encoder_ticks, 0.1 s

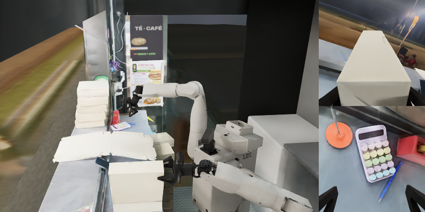R joints -8 -170 62 94 -109 -26 50, 255 -766 148, 37 -31 -88, -17 -95 27, 89. L joints -39 108 71 -115 136 13 -24, 592 220 258, 89 -45 0, -43 -84 34, 71. Torso joints -590. Base. Head -52 9. Camera 1192 1173 980, -50 -79 -34, -85 53 0
1954,115,2750,3115,804,1749,2613,89,1609,3277,2854,735,3600,2197,1773,71,-590,0,0,2048,1455,2151

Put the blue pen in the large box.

1937,117,2791,3124,785,1726,2597,90,1609,3277,2854,735,3600,2197,1773,72,-590,0,0,2048,1455,2152
